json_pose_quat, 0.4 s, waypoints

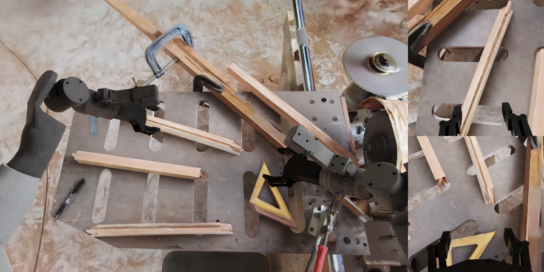R 382 -145 168, 41 61 -68, 85 -52 4, 72. L 519 169 146, 21 -56 -80, -98 -13 -16, 55. Camera 140 -3 863, 42 4 -91, 2 -100 -4
{"right": {"position": [0.382, -0.145, 0.168], "rotation": [0.181, -0.795, -0.455, -0.359], "gripper": 0.072}, "left": {"position": [0.519, 0.169, 0.146], "rotation": [0.143, 0.698, -0.643, 0.281], "gripper": 0.055}}

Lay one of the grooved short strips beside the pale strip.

{"right": {"position": [0.348, -0.128, 0.145], "rotation": [0.202, -0.775, -0.519, -0.298]}, "left": {"position": [0.532, 0.134, 0.120], "rotation": [0.147, 0.636, -0.735, 0.185], "gripper": 0.054}}
